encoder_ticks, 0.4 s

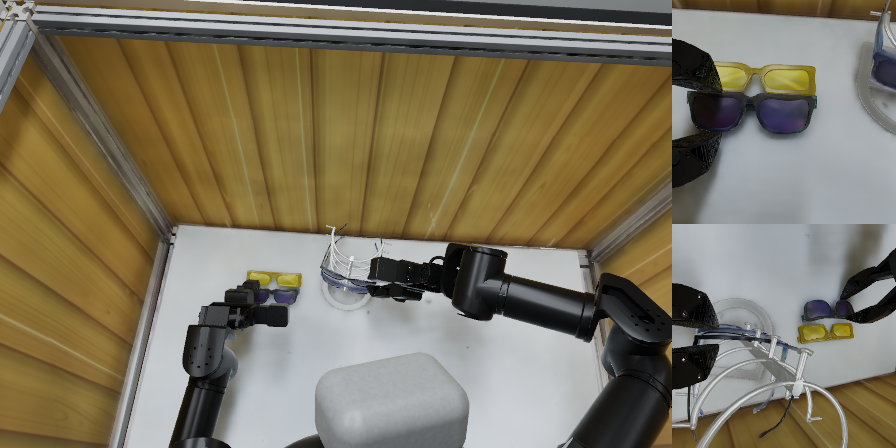R joints -81 -45 99 -111 -47 39 14, 459 -33 129, 26 50 -83, 97 -12 23, 14. L joints 5 20 -4 -107 -65 7 -64, 453 251 24, 48 -15 -87, -87 1 -49, 38. Camera 41 60 1270, 45 -1 -89, 2 -100 1
1132,1533,3179,782,1508,2492,2205,14,2109,2276,1998,836,1311,2133,1320,38

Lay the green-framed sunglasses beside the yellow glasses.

1143,1549,3182,803,1514,2485,2202,12,2096,2292,1978,847,1323,2152,1328,29
